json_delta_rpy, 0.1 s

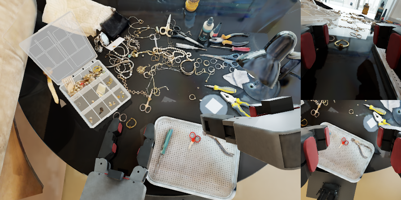R 364 -127 246, 30 6 -95, 17 -98 -1, 106. L 380 128 38, 95 -25 -18, -23 -96 16, 106. Camera 253 93 753, 30 -3 -95, -2 -100 3

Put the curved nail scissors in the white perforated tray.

{"left": {"position": {"x": -0.8, "y": 0.9, "z": -0.1}}}
